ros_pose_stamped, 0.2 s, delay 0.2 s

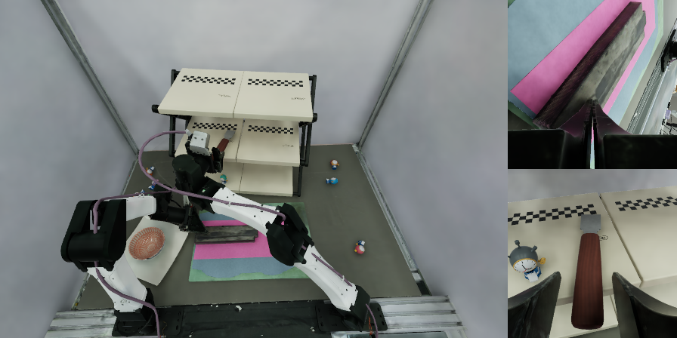R 462 113 266, 95 -32 1, -32 -95 -2, 57. L 277 164 39, 7 -86 -51, -32 -51 80, 0. Camera -88 -24 811, 65 0 -76, -2 -100 -1
right_pose: {position: {x: 0.4623, y: 0.1132, z: 0.2662}, orientation: {x: 0.693, y: -0.122, z: 0.702, w: 0.107}}
right_gripper: {position: 0.0565}
left_pose: {position: {x: 0.2774, y: 0.1635, z: 0.0395}, orientation: {x: 0.860, y: -0.121, z: 0.111, w: 0.482}}
left_gripper: {position: 0.0000}

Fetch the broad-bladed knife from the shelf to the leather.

right_pose: {position: {x: 0.4706, y: 0.1110, z: 0.2469}, orientation: {x: 0.700, y: -0.113, z: 0.694, w: 0.122}}
right_gripper: {position: 0.0560}
left_pose: {position: {x: 0.2777, y: 0.1758, z: 0.0124}, orientation: {x: 0.885, y: -0.137, z: 0.113, w: 0.430}}
